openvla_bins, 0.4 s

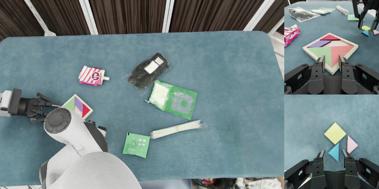R -206 187 786, 0 38 92, -29 88 -36, 34. L -369 70 843, 90 16 42, 0 93 -37, 29. Camera 833, 0 -37 -93

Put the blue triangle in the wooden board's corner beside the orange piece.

127 130 131 128 128 128 99 128 128 128 128 128 128 88
